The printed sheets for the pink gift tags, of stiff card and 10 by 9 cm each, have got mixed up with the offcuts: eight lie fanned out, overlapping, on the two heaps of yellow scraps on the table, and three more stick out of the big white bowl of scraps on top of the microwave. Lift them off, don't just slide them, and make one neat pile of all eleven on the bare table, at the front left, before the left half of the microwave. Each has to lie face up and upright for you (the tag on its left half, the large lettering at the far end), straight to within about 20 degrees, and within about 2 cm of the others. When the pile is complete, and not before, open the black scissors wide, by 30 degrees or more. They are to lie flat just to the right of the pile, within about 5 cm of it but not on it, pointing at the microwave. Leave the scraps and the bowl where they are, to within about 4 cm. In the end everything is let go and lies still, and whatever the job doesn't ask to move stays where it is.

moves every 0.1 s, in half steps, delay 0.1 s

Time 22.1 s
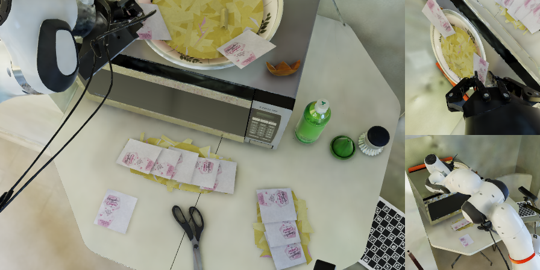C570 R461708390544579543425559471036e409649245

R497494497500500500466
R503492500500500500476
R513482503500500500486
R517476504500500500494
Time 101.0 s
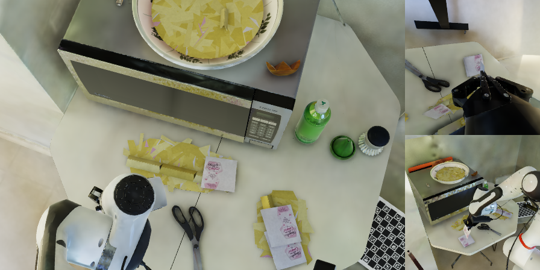C570 R440773301467594511416466542002e458638203

R487522497515470523498
R494524498516472521498
R499534502508482512498
R500542503502494504498
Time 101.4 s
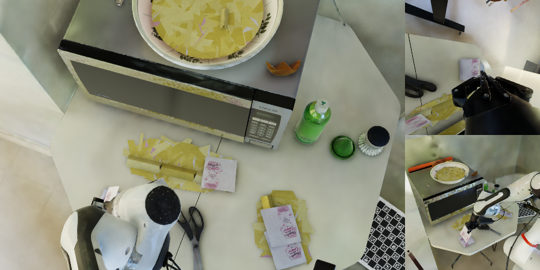C570 R437778300452587511416451521002e472648200

R499536504
R496524507
R510514501502500501514
R517514499502500501511
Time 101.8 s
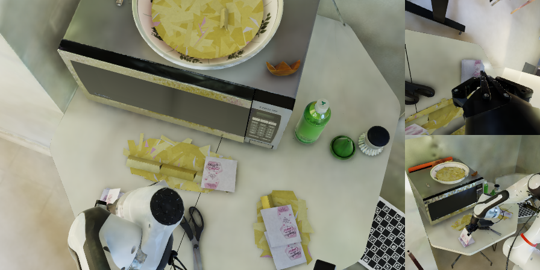C570 R437784300451587510416450520003e475653203

R520520498502500501519
R523528498502500501510
R513538500502500501517
R505542504502500501509e510522525
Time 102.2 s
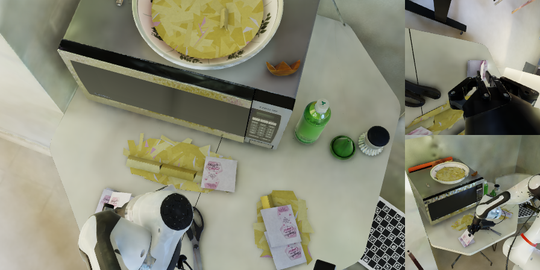C570 R441789299451587511416450520023e477655203

R496542505500500500513e507522529
R496540507500500500505
R510518503
R525502498
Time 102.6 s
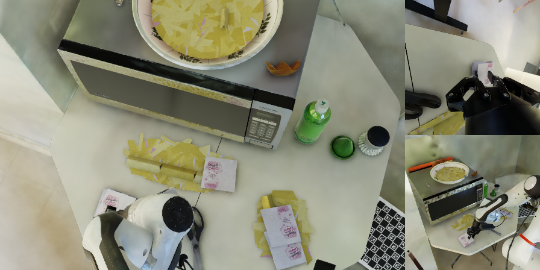C570 R441797299451587511416450520037e479659207

R531456495
R521426494
R508440497
R498480496
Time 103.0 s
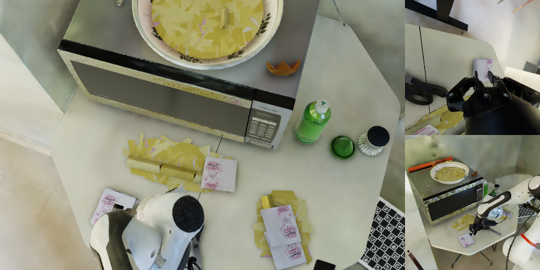C570 R447788298452587511416450520037e478656202

R492506501
R497504503
hold
hold
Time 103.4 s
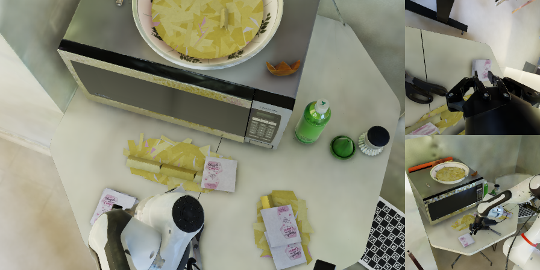C570 R446788298451586511416450520037e476653201

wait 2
R520482501499498483500
R541464501497498466500
R558460500494498455500
R559472498493498459500
R571490500494496464500
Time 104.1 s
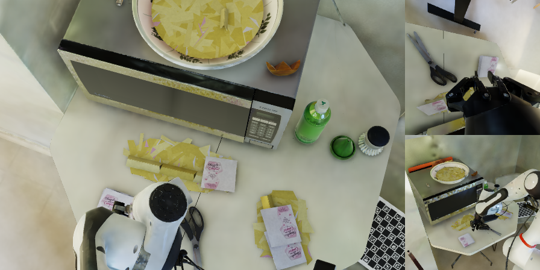C570 R455781298472596508406471519037e465643204

R577494500497496463500
R571492503497496463500
R568490503497496463500
R572494502496494468500
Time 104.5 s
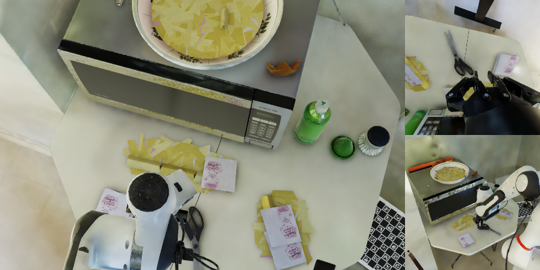C570 R470778298497600504401497516037e455637208

R574496503498494469500
R574498503498494472500
R572496502498492472500
R571496503498490475500
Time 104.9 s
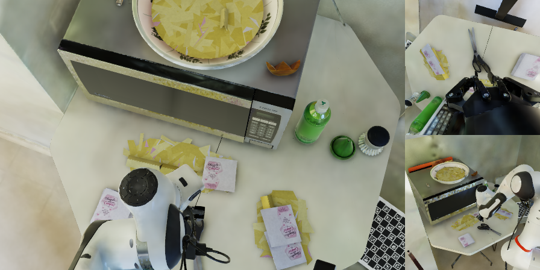C570 R485777298518598502402518511037e452637211

R572498502498490477500
R573500504498490480500
R571504503498490480500
R571504506499488483500
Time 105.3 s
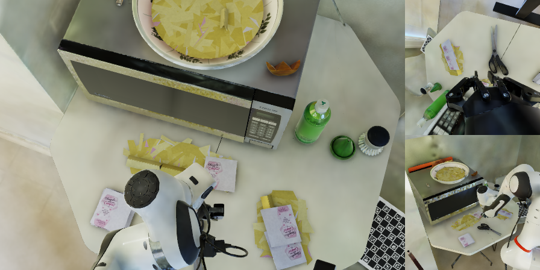C570 R500776298534594503406534503037e453638213

R570504505499488483500
R542502507499492492500e505510512
R534506506501492493500e505508512
R533504505498492493500
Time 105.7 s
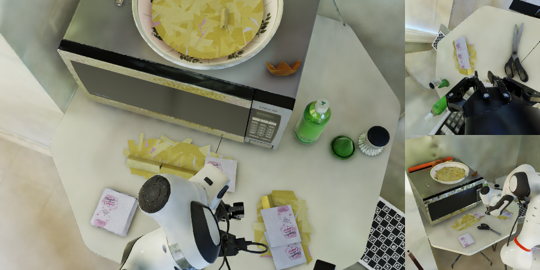C570 R512777298542591504409542496037e456641214

R546502502499492492500
R527508502501496496500
R517508504500496497500
R519506503500496497500
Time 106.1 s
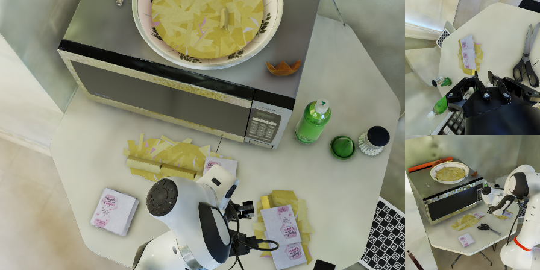C570 R519777298546589506412546492037e458642215

R523508504500494497500
R516510503500494497500
R513508503
R513506503500498497500
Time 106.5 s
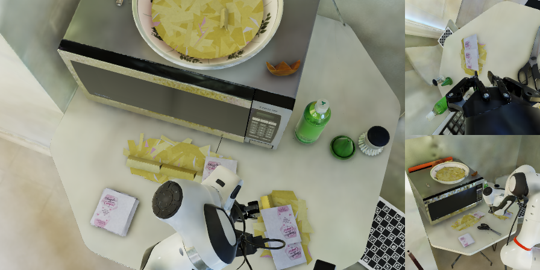C570 R522778298547588506413548489037e459643216

R516506503500496497500
R513508503
R507504504
R500504503
